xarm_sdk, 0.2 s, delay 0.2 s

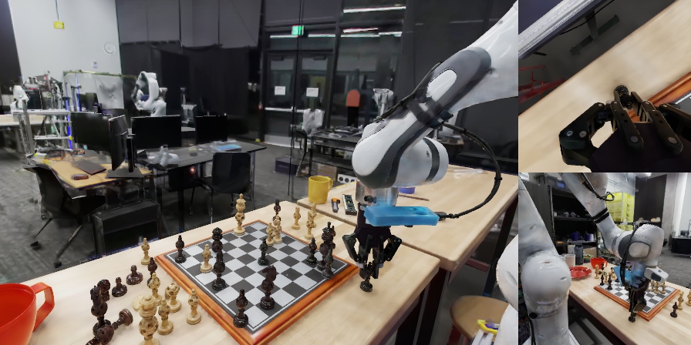R 286 -110 43, -11 9 -99, 59 81 1, 21. Camera 50 477 420, 70 -67 -25, -68 -73 4
arm.set_servo_cartesian([285.5, -109.8, 43.3, 179.3, -8.3, 144.1])
arm.set_gripper_position(214)

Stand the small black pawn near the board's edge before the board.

arm.set_servo_cartesian([282.4, -117.1, 42.1, 180.0, -8.0, 144.4])
arm.set_gripper_position(3)
